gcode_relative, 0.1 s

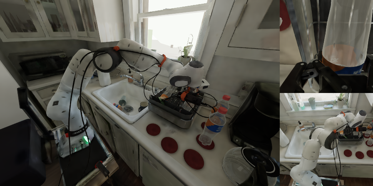R 668 -434 101, 36 -2 -93, -7 100 -5, 66. Camera 0 -594 563, 58 61 -54, 73 -69 0

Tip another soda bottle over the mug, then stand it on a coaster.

G91 G1 X0.0 Y0.4 Z-0.2 A0.2 B-0.2 C-0.2 S25.7
